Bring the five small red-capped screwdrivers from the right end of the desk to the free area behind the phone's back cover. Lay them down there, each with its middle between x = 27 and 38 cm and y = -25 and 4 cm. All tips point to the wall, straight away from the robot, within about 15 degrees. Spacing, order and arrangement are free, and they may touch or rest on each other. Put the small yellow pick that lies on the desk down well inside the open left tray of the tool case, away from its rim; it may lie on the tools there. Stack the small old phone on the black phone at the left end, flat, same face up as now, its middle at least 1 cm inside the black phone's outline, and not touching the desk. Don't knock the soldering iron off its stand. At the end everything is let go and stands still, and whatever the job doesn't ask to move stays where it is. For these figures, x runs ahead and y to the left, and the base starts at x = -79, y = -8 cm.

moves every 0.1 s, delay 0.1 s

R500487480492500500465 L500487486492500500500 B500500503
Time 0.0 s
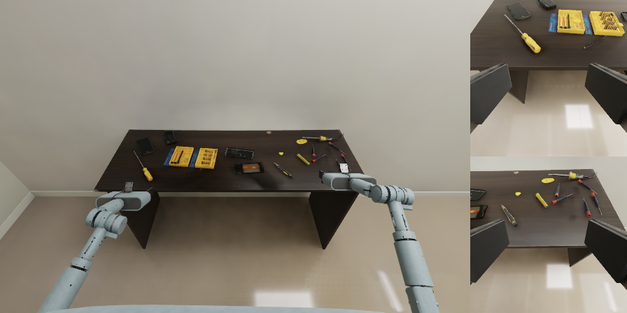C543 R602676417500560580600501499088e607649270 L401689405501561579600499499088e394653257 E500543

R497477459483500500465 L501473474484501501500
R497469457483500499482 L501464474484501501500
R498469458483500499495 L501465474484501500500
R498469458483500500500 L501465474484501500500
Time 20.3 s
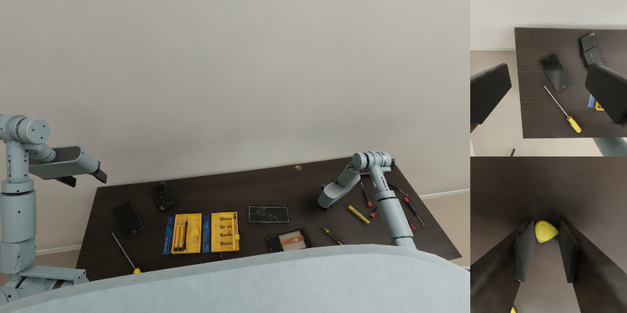C553 R587716350499600501583500556025e605649264 L376655342498598521599499515088e382640264 E491552

R500500500500499500495
R500500500500499500495
R500500500500500500495
R499500500500500500495
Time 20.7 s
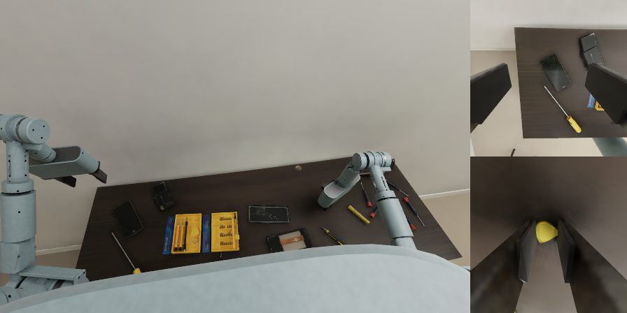C553 R587716350499600501582500557023e605649264 L376655342498598521599499515088e382640264 E491552

R496485499500500500507
R493468499
R479461498503493503500
R466460496505485507500
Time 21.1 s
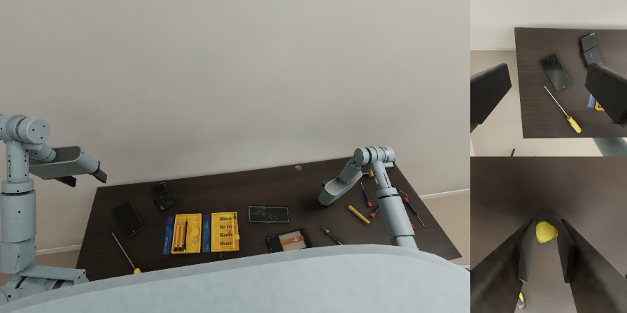C553 R583705349498600503580500560023e605649265 L376655342498598521599499515088e382640264 E491552

R460463494505484508500
R457467493506485507500
R455469492507484507500
R455470492507484507500
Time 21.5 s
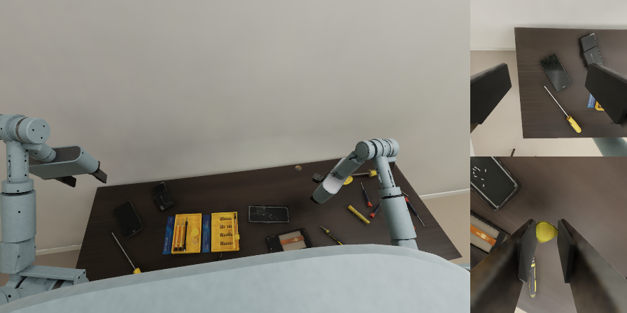C553 R565689346485598510562502578023e602649265 L376655342498598521599499515088e382640264 E491552

R455470492506487505500
R454469492505490504500
R473482496503494503500
R493496499
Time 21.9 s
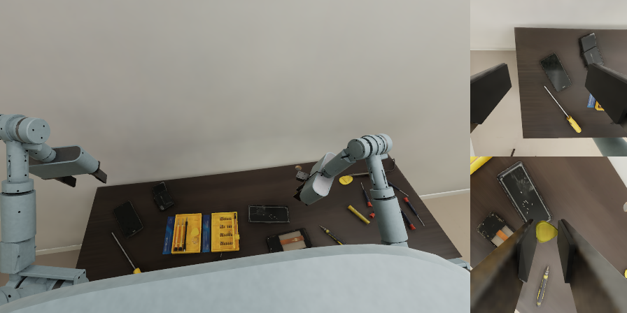C553 R547678343476596514549499587023e598650266 L376655342498598521599499515088e382640264 E491552

hold
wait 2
R492503500499501500500e496500502
R471510501498501502500e485500505
R442518501496501504500e473500509
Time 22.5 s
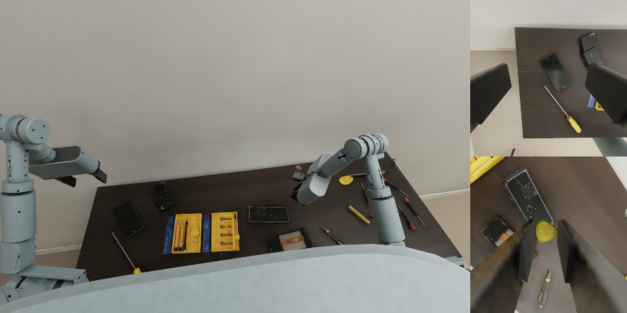C553 R545680343476596513550501586023e595650267 L376655342498598521599499515088e382640264 E491552

R417524497495501504500e461498513
R400526491495499503500e452495515
R391526483495499502500e447492516
R389525477e445488515
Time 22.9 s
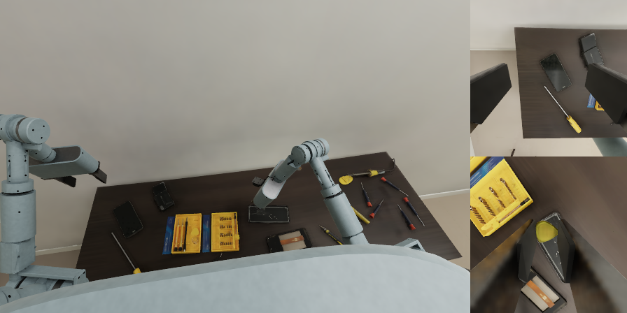C553 R507691341471596507552510585023e578649272 L376655342498598521599499515088e382640264 E491552

R395524472500498498500e446485513
R408521470503497496500e449483512
R423517473505497497500e455482509
R441514478505498497500e463484506
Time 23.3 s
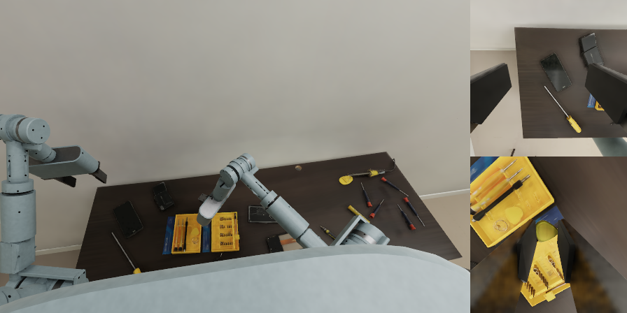C553 R460702329474596508550506586023e556642277 L376655342498598521599499515088e382640264 E491552

R460510486505499497500e472486504
R477505492504499498500e483492502
R492502497e494497501
hold
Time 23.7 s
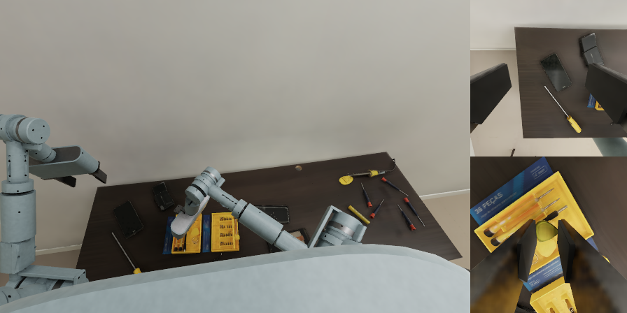C553 R449705325477596513549500587023e546638279 L376655342498598521599499515088e382640264 E491552

hold
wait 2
R500505499
R500510500
R500510500
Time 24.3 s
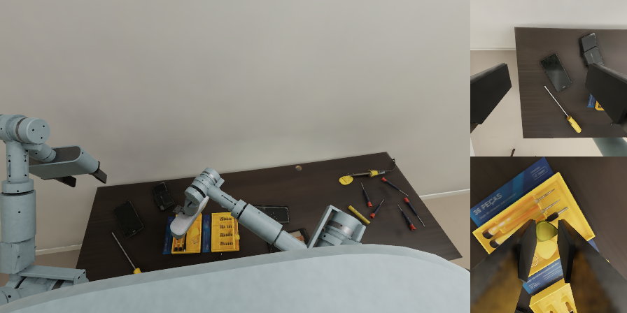C553 R449707326477596514550500587023e546638279 L376655342498598521599499515088e382640264 E491552

R500509499
R500508499e505499509
R500508500e505498511
R501505502500500500514
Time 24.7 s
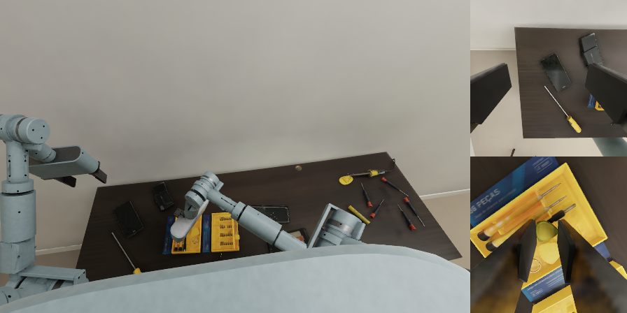C553 R448710325477596513549500587023e547638280 L376655342498598521599499515088e382640264 E491552

R501501500500500500512
hold
hold
hold
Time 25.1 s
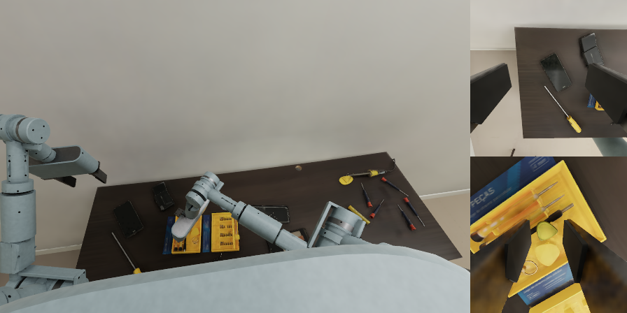C553 R448711325477596513549500587035e548637281 L376655342498598521599499515088e382640264 E491552

hold
R500485500
R500469500
R515461504497508500500
R531459507495515499500
R538463510495517499500e520502515
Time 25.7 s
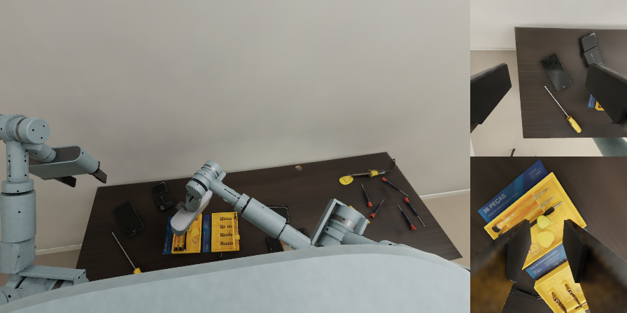C553 R454697326479597512557503582035e550637283 L376655342498598521599499515088e382640264 E491552

R542467510495517499500e523502517
R545469512496517498500
R544469511496517498500
R544469510496517498500
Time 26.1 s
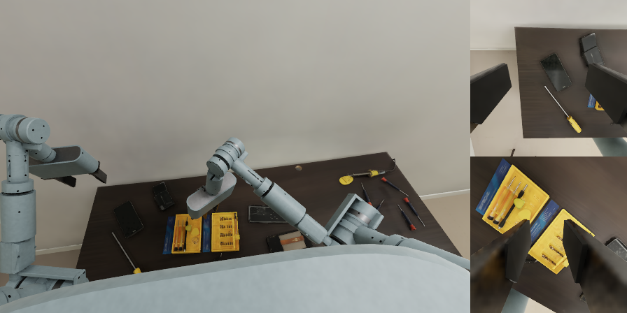C553 R473683329484598509577507564035e558638288 L376655342498598521599499515088e382640264 E491552

R544470510496518498500
R544470511496518498500
R544470511496517498500e514496514
R524483506498509499500e509497510
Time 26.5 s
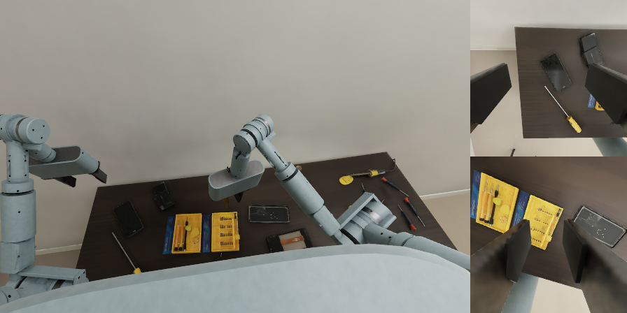C553 R495668333491599505593507537035e563638291 L376655342498598521599499515088e382640264 E491552

R505496503
hold
hold
R506505505500501500500e504502499
R526518518497504500500e517506497
